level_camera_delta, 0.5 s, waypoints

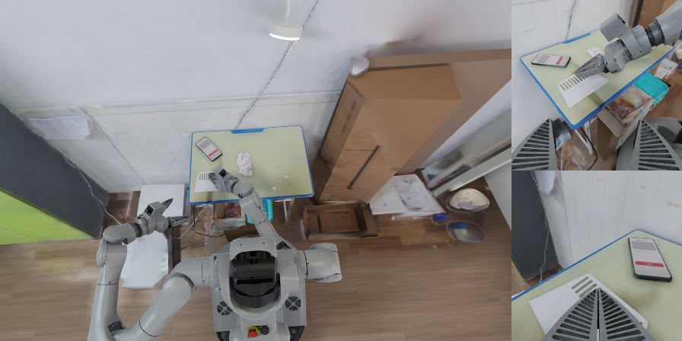R -266 1287 663, -63 56 55, 65 -1 76, 0. L -366 1176 436, 46 67 58, 78 0 -62, 119. Camera 1327, -2 88 47, 100 2 0

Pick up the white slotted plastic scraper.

R501524499499500500500 L500500500
